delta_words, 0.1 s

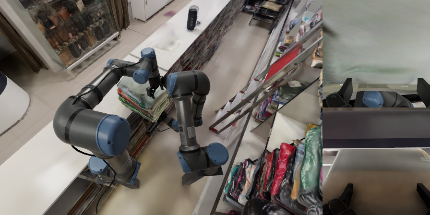R -105 1002 655, -80 -31 52, -55 -1 -84, 88. L -24 800 610, 14 98 -11, 63 -1 78, 88. Camera 1326, 0 85 53, 100 0 0

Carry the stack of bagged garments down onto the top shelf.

R right 16 down 1 away 4 tipaway 0 L right 15 down 1 away 4 tipaway 0 close 1
